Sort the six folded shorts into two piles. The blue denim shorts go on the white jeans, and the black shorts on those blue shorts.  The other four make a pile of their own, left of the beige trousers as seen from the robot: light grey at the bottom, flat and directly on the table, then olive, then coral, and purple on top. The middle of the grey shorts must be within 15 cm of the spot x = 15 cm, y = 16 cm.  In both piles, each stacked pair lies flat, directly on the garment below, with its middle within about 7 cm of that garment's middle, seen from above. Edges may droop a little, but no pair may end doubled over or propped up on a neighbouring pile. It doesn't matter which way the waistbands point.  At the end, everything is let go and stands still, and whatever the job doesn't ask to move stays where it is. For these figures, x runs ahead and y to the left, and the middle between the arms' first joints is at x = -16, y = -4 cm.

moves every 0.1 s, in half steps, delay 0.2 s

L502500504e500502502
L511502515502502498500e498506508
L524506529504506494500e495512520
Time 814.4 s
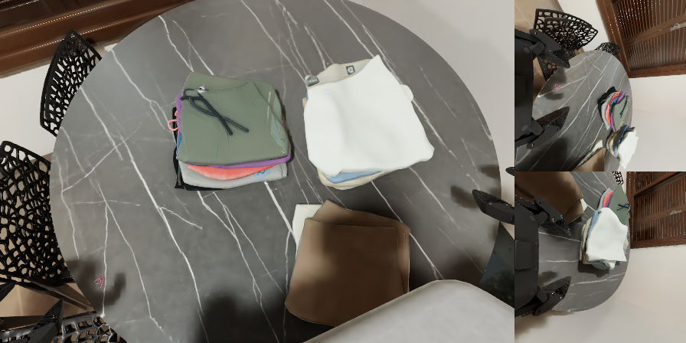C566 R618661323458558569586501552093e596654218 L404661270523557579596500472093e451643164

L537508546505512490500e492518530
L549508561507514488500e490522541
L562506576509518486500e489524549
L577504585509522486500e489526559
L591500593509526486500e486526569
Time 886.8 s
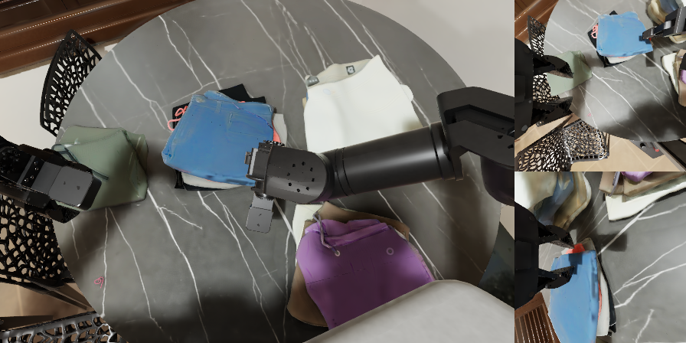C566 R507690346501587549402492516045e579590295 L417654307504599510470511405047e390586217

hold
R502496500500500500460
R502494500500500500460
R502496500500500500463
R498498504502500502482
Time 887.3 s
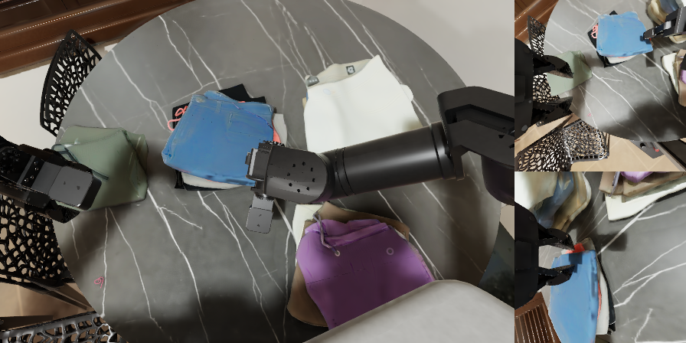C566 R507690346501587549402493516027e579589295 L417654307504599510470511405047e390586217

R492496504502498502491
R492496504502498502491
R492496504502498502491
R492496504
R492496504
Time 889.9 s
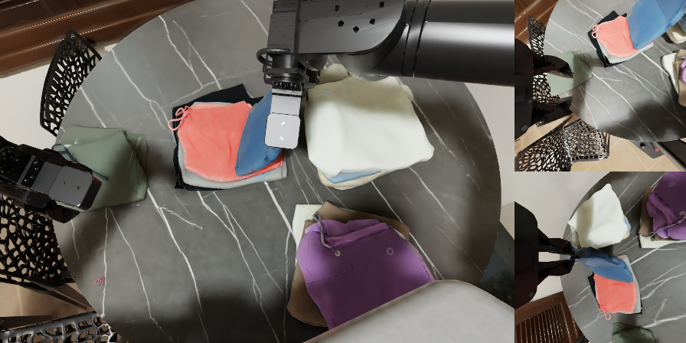C566 R518633359511588546401505515009e584554290 L417654307504599510470511405047e390586217

R502492504
R502492502
R502494502
hold
hold
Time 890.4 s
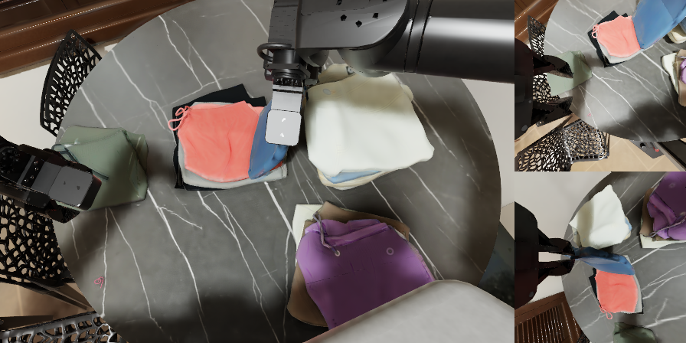C566 R518632360511588546401505515009e585553290 L417654307504599510470511405047e390586217

hold
R504492504500500498492e498498500
R513474511496502496492e494494498
R523446517492504496492e490490497
R529420526490504497492e488486495
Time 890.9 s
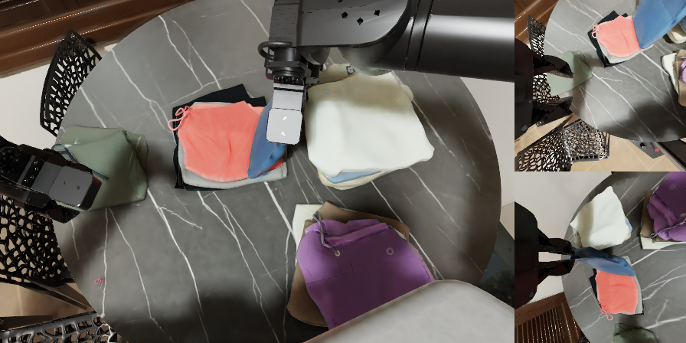C566 R519631360513588545401506515009e584552290 L417654307504599510470511405047e390586217

R533400526488504499492e484482493
R535390524490502501492e482482493
R535388520494500504492e484482493
R533400514496498504492e486484493
R525420510496496504492e486488495
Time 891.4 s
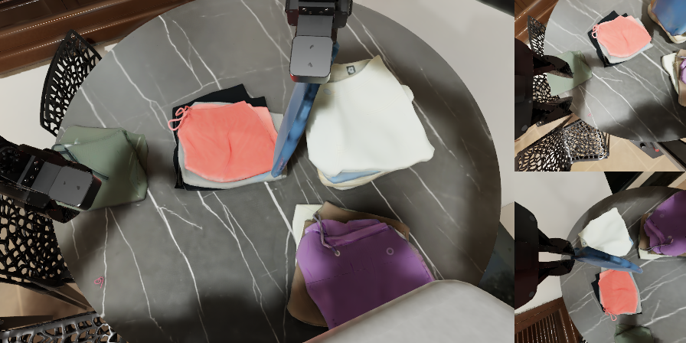C566 R528610364515592536402511516009e581549288 L417654307504599510470511405047e390586217

R516450507e490492497
R506480502e498496498
R500496500
hold
hold
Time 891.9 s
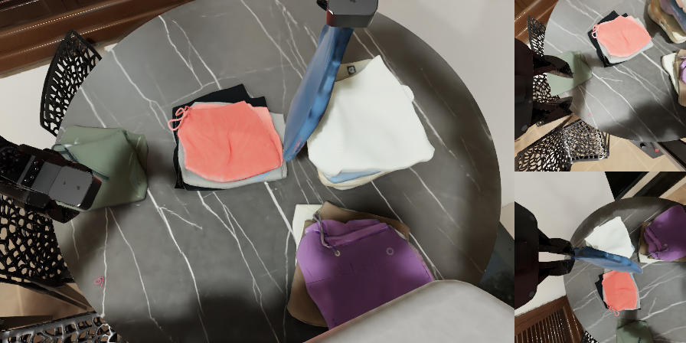C566 R533596366513593534401509514009e579547287 L417654307504599510470511405047e390586217

hold
hold
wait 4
R506504502502496502492e514500501
R525512510502492504492e536506500
R557524517504486508492e564512500
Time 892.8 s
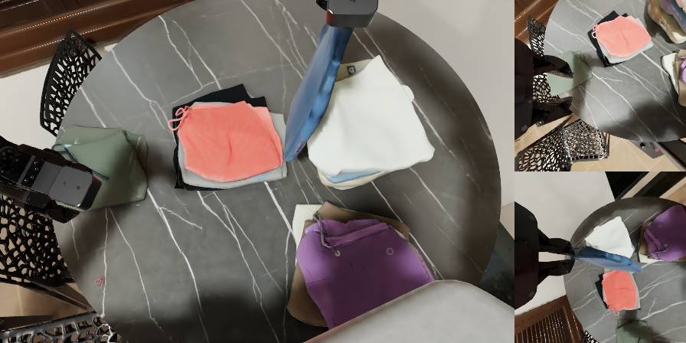C566 R533596366513593534401509513009e581547287 L417654307504599510470511405047e390586217

R583540519503480510492e592520497
R604552506501476510492e609530490
R615562489499474510492e619536479
R622568469497474510492e622540467
R623572451493476510492e617542459
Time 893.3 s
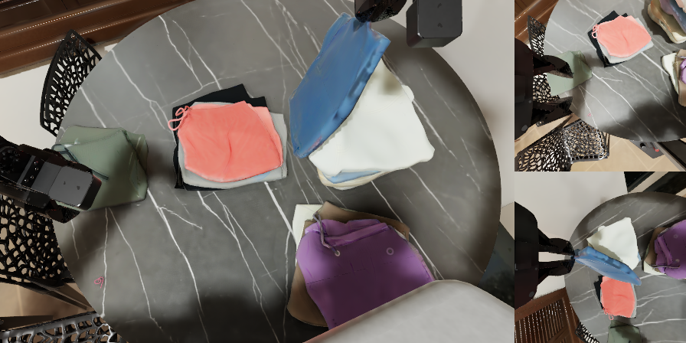C566 R551605369500593538400502495009e599552286 L417654307504599510470511405047e390586217

R618570437492478508492e603542454
R604562434492482504492e585538453
R581548443492488504492e562530460
R546530463494494502492e538518474
R519514485e515508489
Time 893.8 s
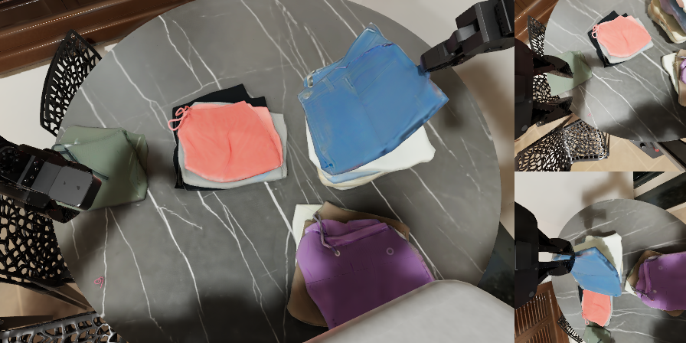C566 R579621356487594531403495475008e624561276 L417654307504599510470511405047e390586217

R500504494
R500502496
R500502498
hold
hold
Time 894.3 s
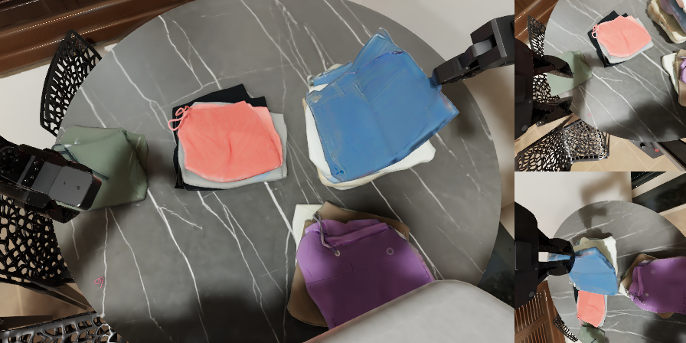C566 R583624352486595529404494474008e628563273 L417654307504599510470511405047e390586217

hold
R506512502e504504496
R521536511502506500492e513508491
R545566523504514500492e523516481
R562590528508516500492e529520476
R570602530512512501492e534524470
R569604524512504501493e534524468
R559600513512496501500e530524470
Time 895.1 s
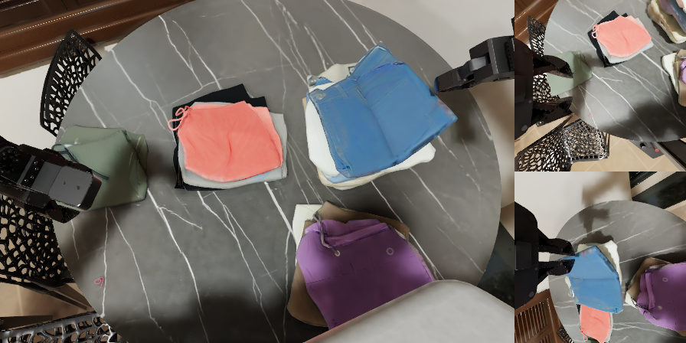C566 R592637358488593536402494482004e632566270 L417654307504599510470511405047e390586217

R546588505512492503500e528524470
R500500500500500500500
R500500500500500500500
R495494518508496502500
R517524491
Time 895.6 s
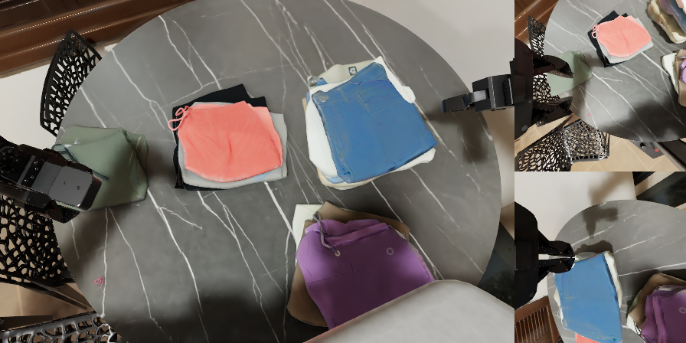C566 R602652362486589543402494481000e638569264 L417654307504599510470511405047e390586217

R498506496
hold
hold
R470474496500498500523
R442446491500500500523
R424426492502498500540
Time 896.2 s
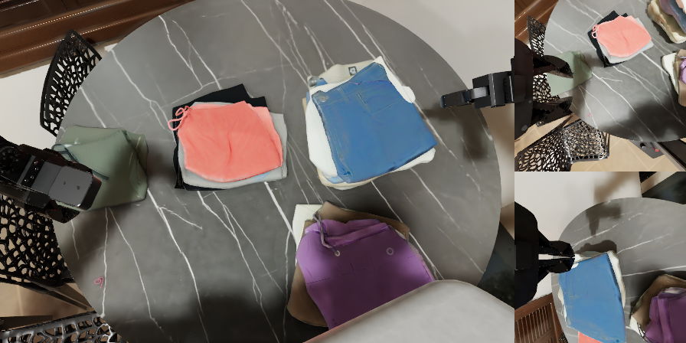C566 R602653362486589544402494480001e638569264 L417654307504599510470511405047e390586217

R426426492502498500531
R428428492502498500521
R428428492502498500509
R428430490
R428430490
